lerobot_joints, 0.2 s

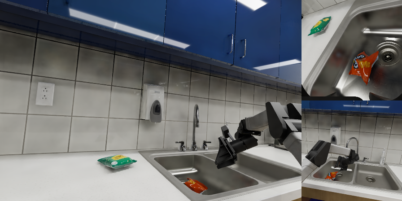R joints -34 139 122 -67 -59 -46, 455 -149 47, 52 68 -51, 45 -73 -51, 62. Camera -48 440 281, 91 -40 5, -40 -91 8
{"j1.pos": -33.7, "j2.pos": 138.9, "j3.pos": 121.9, "j4.pos": -66.7, "j5.pos": -58.7, "j6.pos": -45.8, "grip.pos": 84}

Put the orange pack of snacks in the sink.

{"j1.pos": -34.0, "j2.pos": 136.5, "j3.pos": 123.3, "j4.pos": -67.8, "j5.pos": -59.8, "j6.pos": -47.1, "grip.pos": 84}
